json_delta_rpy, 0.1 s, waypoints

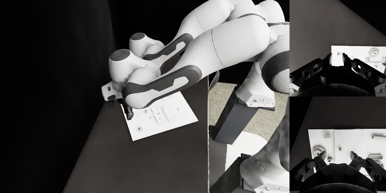R 664 -80 80, 2 1 -100, -82 -56 -3, 76. L 621 207 186, -1 0 -100, 58 -81 -1, 32. Camera 407 676 890, 18 -63 -75, -96 -27 0

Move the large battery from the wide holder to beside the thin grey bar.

{"right": {"position": {"x": -70.1, "y": -9.3, "z": 10.0}, "rotation": {"roll": -0.2, "pitch": 1.1, "yaw": 0.3}, "grip": 1.00}, "left": {"position": {"x": -0.4, "y": 0.2, "z": 0.4}, "rotation": {"roll": -0.1, "pitch": -0.2, "yaw": -0.8}}}
